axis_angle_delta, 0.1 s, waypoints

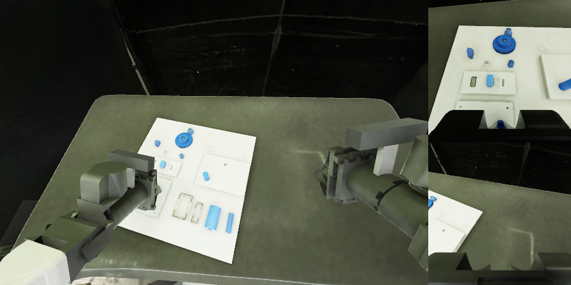R 332 -248 159, 77 12 -62, 16 -99 1, 30. L 335 168 42, 68 -17 -71, -24 -97 1, 9. Camera 189 -28 543, 51 5 -86, 1 -100 -5

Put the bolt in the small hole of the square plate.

right position: 0.0 0.1 0.0; rotation: 0.43 -0.47 -0.77 0.8; gripper: 3.0
left position: -0.2 0.0 -0.2; rotation: -0.19 -0.98 0.11 3.6; gripper: 0.0
